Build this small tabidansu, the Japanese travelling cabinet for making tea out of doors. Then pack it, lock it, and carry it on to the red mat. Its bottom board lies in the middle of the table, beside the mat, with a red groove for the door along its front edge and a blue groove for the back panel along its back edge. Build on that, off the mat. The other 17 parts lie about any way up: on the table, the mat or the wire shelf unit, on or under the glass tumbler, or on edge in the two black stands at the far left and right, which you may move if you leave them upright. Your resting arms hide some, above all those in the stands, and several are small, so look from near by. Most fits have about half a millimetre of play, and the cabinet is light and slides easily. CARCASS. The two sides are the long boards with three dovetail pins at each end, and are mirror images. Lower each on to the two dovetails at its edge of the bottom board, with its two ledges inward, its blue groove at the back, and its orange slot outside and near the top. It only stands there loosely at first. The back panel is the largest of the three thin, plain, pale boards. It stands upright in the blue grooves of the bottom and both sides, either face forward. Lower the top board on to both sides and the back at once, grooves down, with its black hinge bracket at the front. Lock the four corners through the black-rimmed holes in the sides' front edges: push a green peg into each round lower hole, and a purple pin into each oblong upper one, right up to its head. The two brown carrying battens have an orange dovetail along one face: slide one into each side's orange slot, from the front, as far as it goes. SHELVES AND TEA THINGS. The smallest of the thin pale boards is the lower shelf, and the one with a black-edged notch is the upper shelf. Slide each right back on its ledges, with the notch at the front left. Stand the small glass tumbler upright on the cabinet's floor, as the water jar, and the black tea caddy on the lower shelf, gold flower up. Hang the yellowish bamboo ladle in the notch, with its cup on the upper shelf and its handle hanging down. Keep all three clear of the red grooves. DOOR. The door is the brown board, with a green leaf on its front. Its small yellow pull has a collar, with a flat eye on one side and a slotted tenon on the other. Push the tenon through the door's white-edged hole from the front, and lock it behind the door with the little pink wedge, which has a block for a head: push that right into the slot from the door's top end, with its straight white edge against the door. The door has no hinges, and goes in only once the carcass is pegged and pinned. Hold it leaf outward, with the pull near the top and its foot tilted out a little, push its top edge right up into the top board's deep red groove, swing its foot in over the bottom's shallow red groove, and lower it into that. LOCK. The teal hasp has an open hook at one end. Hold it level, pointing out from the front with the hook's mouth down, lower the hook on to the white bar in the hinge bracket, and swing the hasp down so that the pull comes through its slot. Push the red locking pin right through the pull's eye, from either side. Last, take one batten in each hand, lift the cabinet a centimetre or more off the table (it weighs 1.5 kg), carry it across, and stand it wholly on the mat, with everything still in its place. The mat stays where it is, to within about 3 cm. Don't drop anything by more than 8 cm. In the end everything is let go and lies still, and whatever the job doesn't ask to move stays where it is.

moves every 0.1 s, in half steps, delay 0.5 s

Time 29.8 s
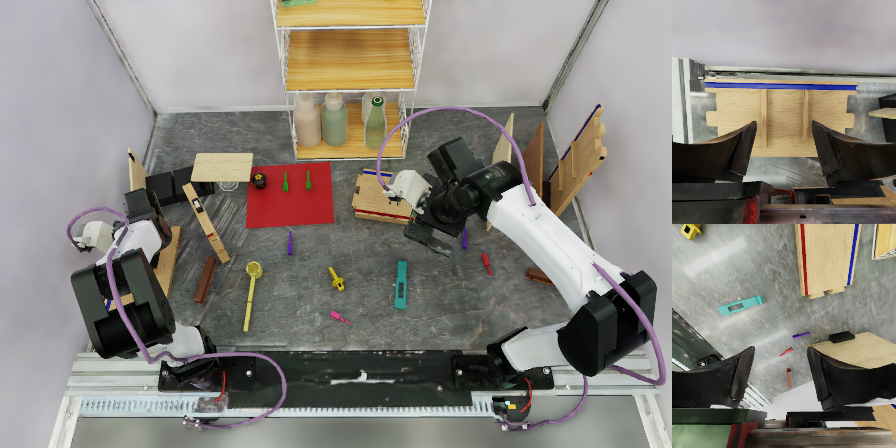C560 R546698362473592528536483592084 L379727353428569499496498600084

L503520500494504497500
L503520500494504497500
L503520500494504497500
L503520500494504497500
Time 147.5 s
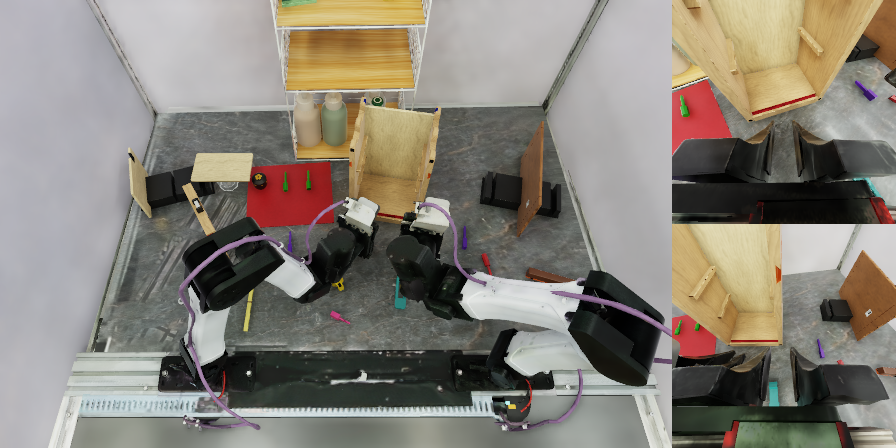C560 R541701371519519596598500480030 L516723381550520585586498450025

R510484504506480503500 L470476494490492499500
R516472506507472504500 L454458494487486496500
R518460510512466505500 L440448492483480495500
R512456514513460504500 L425458491479476497500
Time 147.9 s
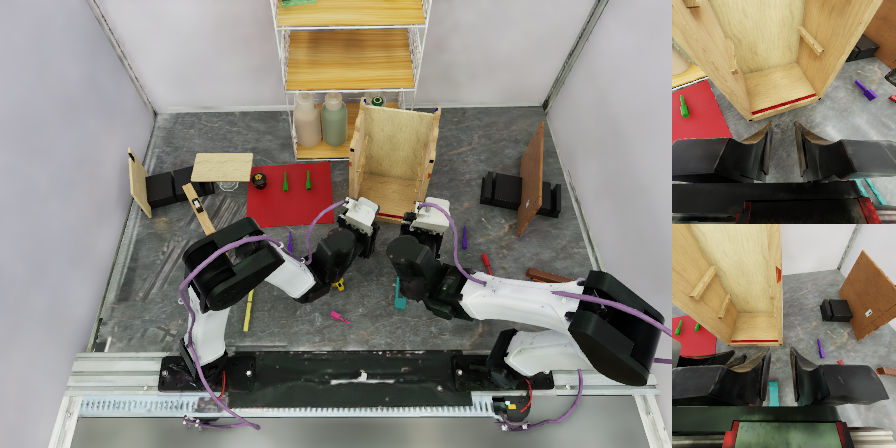C560 R540701371519518596598500481030 L516723381549521584586499450044

R506460511511456502500 L415478490473474503500
R499464510511454499500 L412494487471474506500
R496468507510454498500 L411502484469474507500
R493474505510456498500 L411500484468474506500
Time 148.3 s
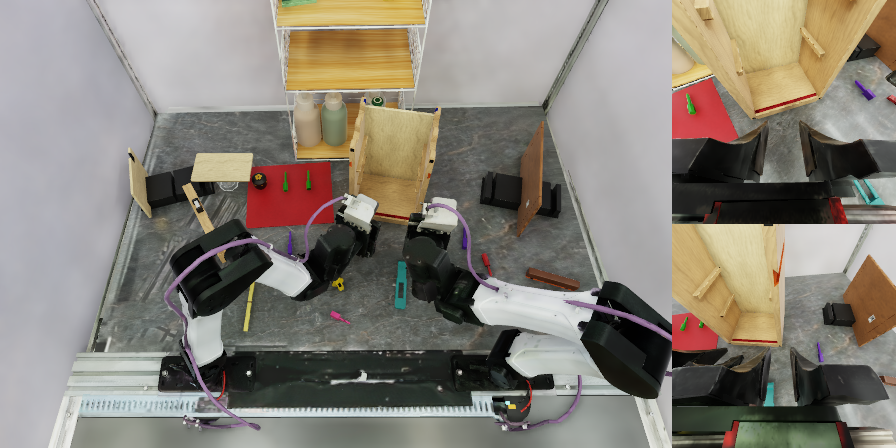C560 R544699372510517598599501490030 L513717380547523585588496452045

R493478502508456497500 L413494486469474504500
R490484499506456497500 L412486487470472503500
R491486498504456496500 L416480489472472501500
R490488496504456496500 L413480486470472500500
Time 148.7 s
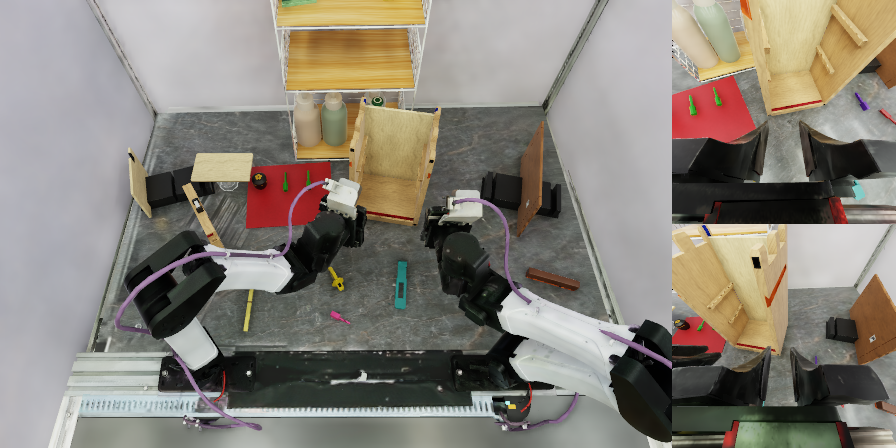C560 R548693374494510599600504506030 L503709380538530587592492462045

R488486495506456497500 L411482484470470500500
R487484494504456498500 L407486483469470502500
R487478494506456500500 L407486480467470500500
R487472494508456500500 L404486478465470500500
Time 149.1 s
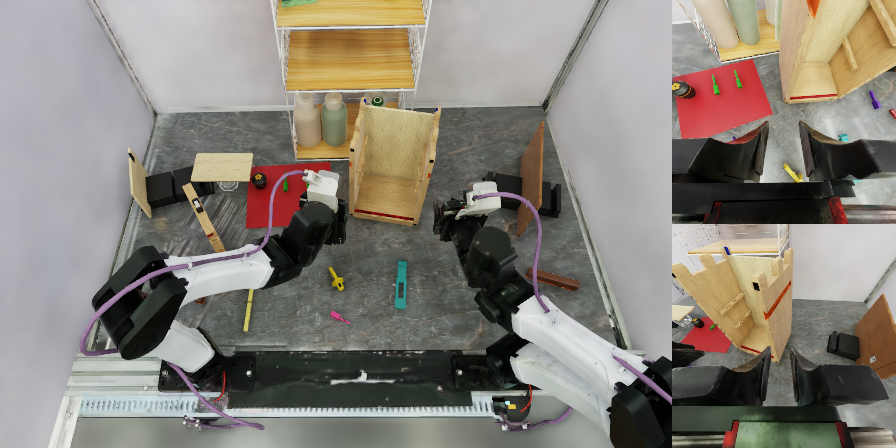C560 R551688376480505598598504520030 L492706378528542586596489474045

R488464495510456501500 L402484474465470500500
R487454496513456501500 L404484469463470499500
R487442499517456502500 L404486466460470499500
R483440498519462503500 L426496468467478497500
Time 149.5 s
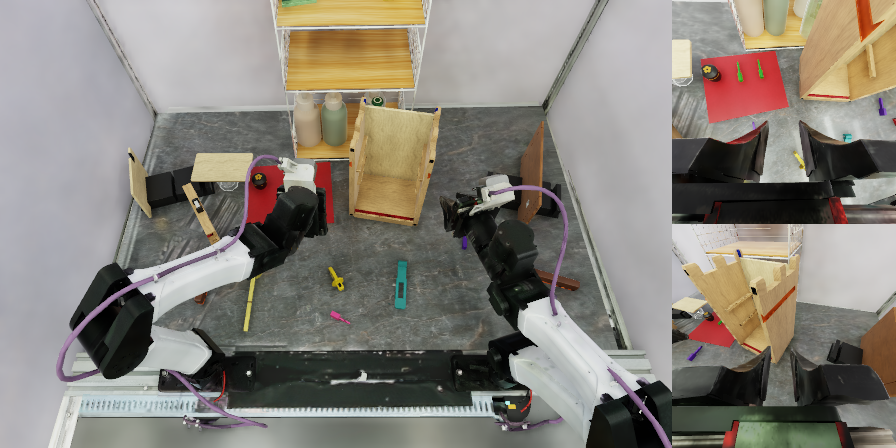C560 R554687377466505594594503533030 L480702378516552584599488489045

R484436497520462502500 L428496467466478499500
R488438495520464502500 L425498464466478499500
R494436497520468502500 L432492468470480497500
R496438499520472502500 L425492470470476497500
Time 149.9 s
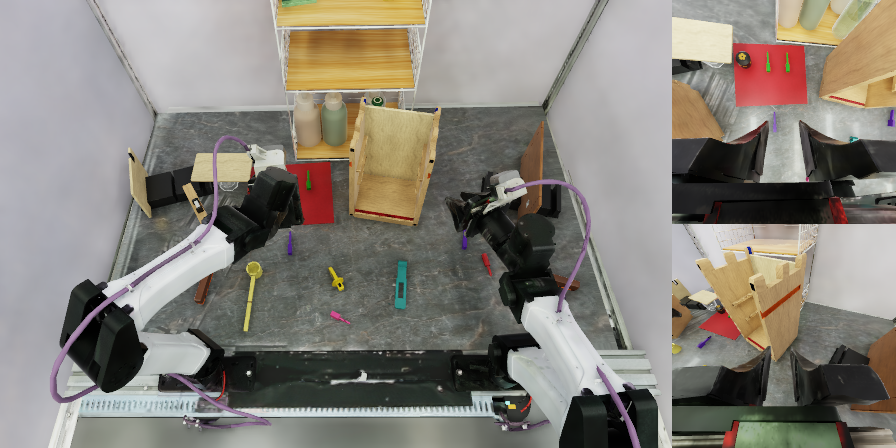C560 R556687378453505588588504547030 L465697377503563577599488507045

R493444496517472502500 L422500467464476497500
R493448496516476501500 L426500468467476497500
R494452497514480502500 L425504470464476497500
R493458496513484501500 L435512465464480497500
